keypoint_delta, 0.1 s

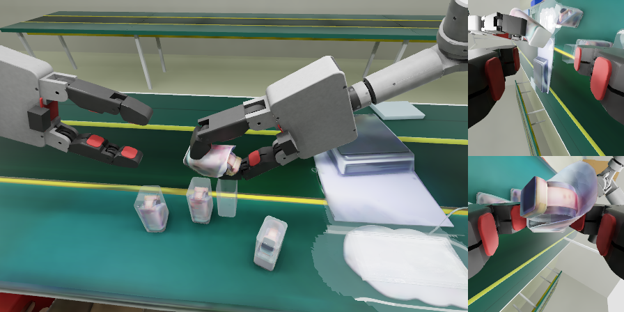R -55 332 347, -86 51 2, -50 -84 -18, 45. L -211 299 387, 91 42 -1, -42 91 0, 106. Base. Head 0 42. Camera 601, 0 67 74, 100 1 0

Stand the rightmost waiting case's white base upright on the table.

R496488484517511478517535524 L508496496500498500499507500 B500500500 E500499
